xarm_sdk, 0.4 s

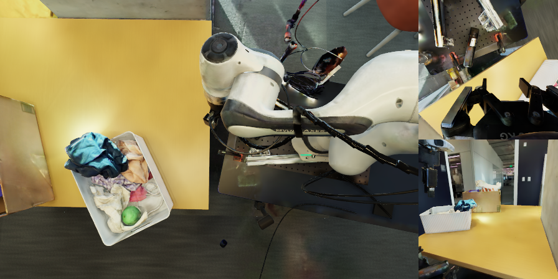R 393 29 350, -9 18 -98, 31 94 14, 70. Camera 392 170 1122, 2 -7 -100, -97 -23 0
arm.set_servo_cartesian([393.0, 29.1, 349.8, 171.7, -8.0, 162.9])
arm.set_gripper_position(673)

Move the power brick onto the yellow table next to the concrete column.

arm.set_servo_cartesian([361.4, 9.3, 295.1, 174.3, -7.9, 158.3])
arm.set_gripper_position(677)
